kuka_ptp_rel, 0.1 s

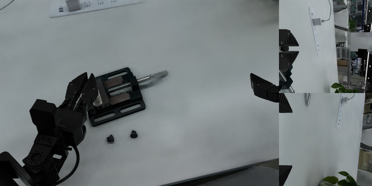R joints 4 -15 -21 -138 11 73 49, 485 -351 147, 79 21 -58, 26 -97 1, 108. L joints -49 47 -87 -95 61 -15 27, 575 59 88, 87 -43 -24, -44 -90 2, 11. Camera 155 24 780, 46 -10 -88, -22 -98 0

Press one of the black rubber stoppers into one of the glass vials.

L: PTP_REL {A1 0.34, A2 -0.45, A3 -0.06, A4 0.90, A5 -0.20, A6 -0.49, A7 -0.30}
L: GRIP(5.0)
